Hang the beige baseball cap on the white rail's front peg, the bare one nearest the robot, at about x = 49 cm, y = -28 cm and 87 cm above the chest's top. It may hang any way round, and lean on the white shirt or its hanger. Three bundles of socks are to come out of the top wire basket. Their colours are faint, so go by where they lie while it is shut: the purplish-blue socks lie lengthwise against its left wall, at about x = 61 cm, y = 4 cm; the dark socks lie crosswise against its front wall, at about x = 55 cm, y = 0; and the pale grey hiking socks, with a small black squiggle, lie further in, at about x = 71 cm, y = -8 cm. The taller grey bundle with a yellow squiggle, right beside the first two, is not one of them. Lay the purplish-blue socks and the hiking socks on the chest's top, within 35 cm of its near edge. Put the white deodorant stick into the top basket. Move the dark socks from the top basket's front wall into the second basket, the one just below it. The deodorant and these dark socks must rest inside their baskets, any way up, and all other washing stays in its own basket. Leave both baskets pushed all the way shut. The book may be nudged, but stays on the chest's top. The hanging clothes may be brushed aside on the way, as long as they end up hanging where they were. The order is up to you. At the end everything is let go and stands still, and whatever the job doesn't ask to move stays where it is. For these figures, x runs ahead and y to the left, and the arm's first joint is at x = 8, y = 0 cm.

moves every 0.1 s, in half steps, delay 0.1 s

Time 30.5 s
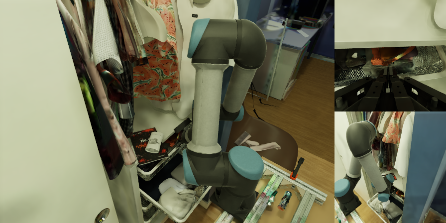C539 R521727466474578557574478563001

R556502428478496485499
R564504424476496485499
R572504420474496483499
R574506422472496483499
R576506424472496483499
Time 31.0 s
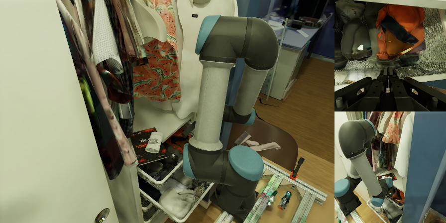C539 R535727450483589542569480569001

R578506424472496483499
R578504426474498483499
R578504426472498483499
R576502430474500485499
R572502432474498487499
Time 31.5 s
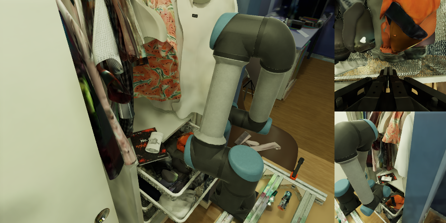C539 R553729434495597522565487574001

R562502442478500487499
R553502447480500489499
R541500459486500492499
R535500465488500494499
R519500481492500496499
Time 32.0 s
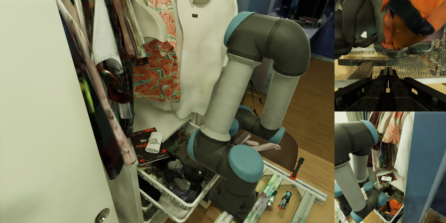C539 R567729422504600507564492576001

R508500490
hold
hold
hold
R498476500
R496450500
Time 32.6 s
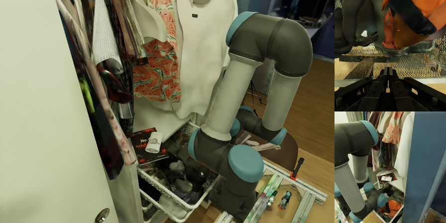C539 R568729421505600505564493576001

R488432498500496500540
R482432495500494500540
R445464478496474500540
R413496462492456500540
R386528443488434500540
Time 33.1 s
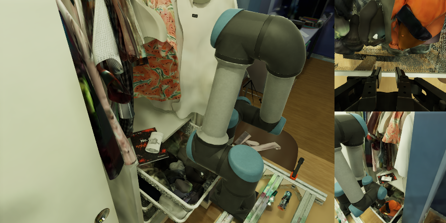C539 R561717418504600503556495582033

R386540437490428498540
R382546435492416498534
R384546439496412496521
R387540449496414496509
R395538457498420496500
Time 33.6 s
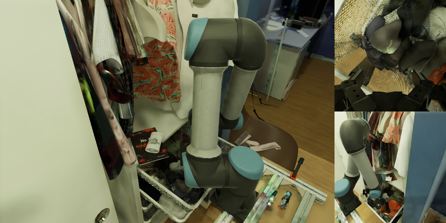C539 R534726404505600499497501600085

R413536464496436498500
R427538466496448498500
R451532473494466498500
R467526477496476498500
R486514488498490498500
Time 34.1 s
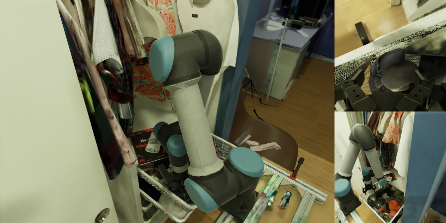C539 R517734396508600499454505589085

R494506496
hold
hold
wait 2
R498516498
R500530498
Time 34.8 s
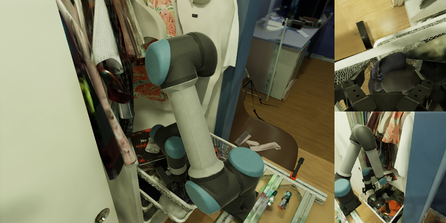C539 R516736395509600499452505587085

R502546498
R502552502
R502552504
R504546504
R504538504
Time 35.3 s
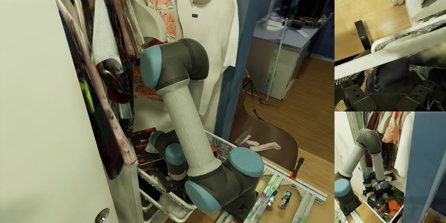C539 R517746395509600499452505587085

R504534504
R502530506
R504528504
R502522504
R502516502
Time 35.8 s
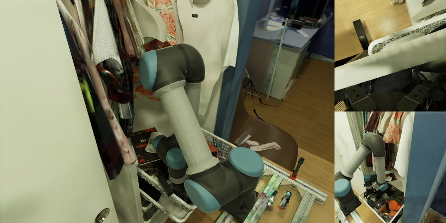C539 R518753396509600499452505587085

R500508504
R500504502
hold
hold
hold
R500498502500500500485
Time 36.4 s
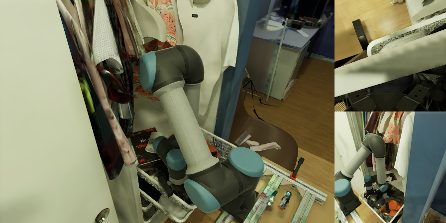C539 R518754396509600499452505587085

R500496502500500500485
R502494502500500500470
R502492502500500500484
R502490502500500500470
R502490504500500500484
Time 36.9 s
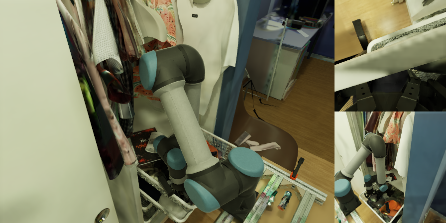C539 R518753396509600499452506587055

R504490504500500500476
R504488504500500500488
R502492502500500500460
R500494502500500500461
R500498500500500500462
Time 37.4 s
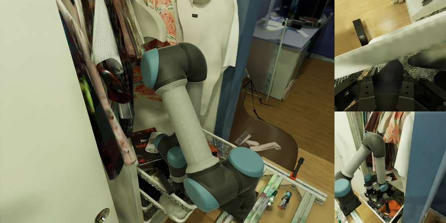C539 R518752397509600498452506587038

R500498500500500500462
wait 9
R500488500
R500478500
R500468500
R500466500
R502448502
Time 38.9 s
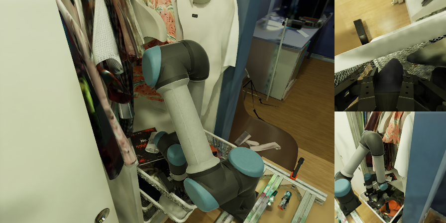C539 R518748397509600498452506587037

R502430502
R502412504
R502408504
R500406512504494502490
R495408520508488504490
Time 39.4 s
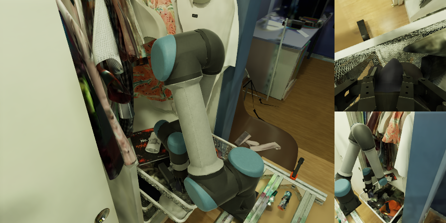C539 R519730398509600499451506587037

R488422558524462509490
R485438590536440513490
R497450608544426511490
R513452604544430507490
R527454595546434495490
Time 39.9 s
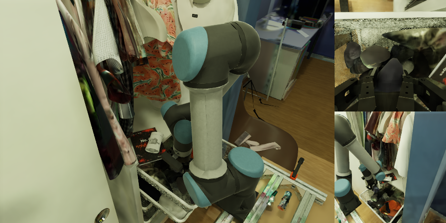C539 R517714414497597523423484561036

R533456591546436489490
R532460587549434477490
R529462591551430471490
R507464598555424460490
R489462610555420454490
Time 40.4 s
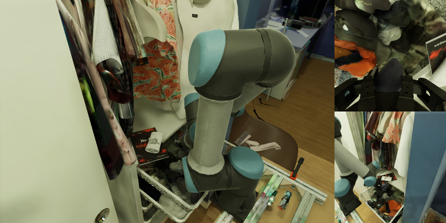C539 R524704435489583554401485504036

R447466615553422453490
R421472614549426459490
R399486601537444473490
R401496593527458481490
R416506588510480492490
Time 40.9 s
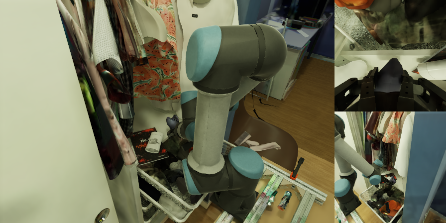C539 R508698462475563574417525450036

R431512590504492496490
R444516588
R446518583
R456516565
R467516547
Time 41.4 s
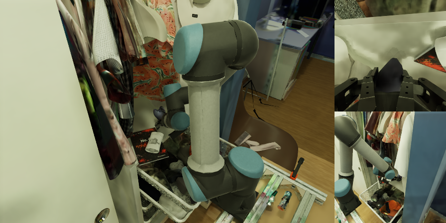C539 R495700480473562574419527448036

R479512529
R485510520
R492506510500500500524
R496506504500500500524
R498504500500500500524
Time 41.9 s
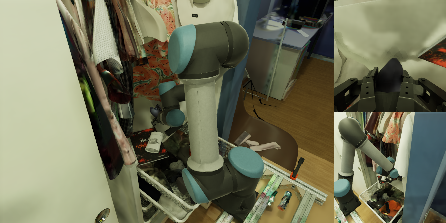C539 R492702485473561574419527448042

R498504500500500500518
R498504500500500500506
hold
hold
hold
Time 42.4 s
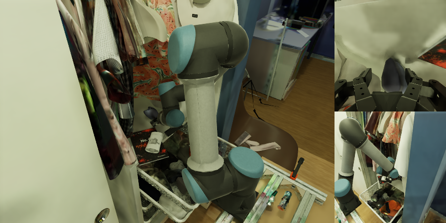C539 R492703485473562574419527448060

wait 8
R507484482
R513470466
R526456443
R534452431
R548446413
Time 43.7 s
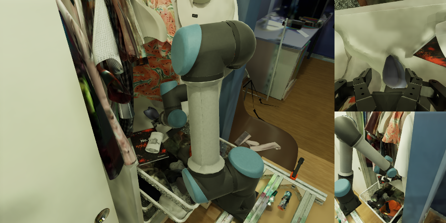C539 R494697478473562574419527448060

R555446407
R559446404500500500460
R557446404500500500460
R557494404488498498460
R555544405476496493460
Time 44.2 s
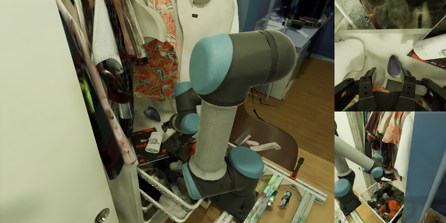C539 R507686457474562574419527448037

R546596415464494489471
R538612425462492487481
R532624429460490485490
R532624427460486483500
R532618429460484483500
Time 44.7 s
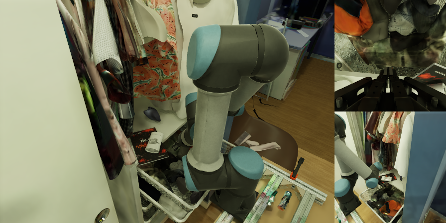C539 R517711437478584550426518436001

R536616431462482483500
R532596441468484485499
R527580449474488489499
R517554462482492493499
R513540472488496496499
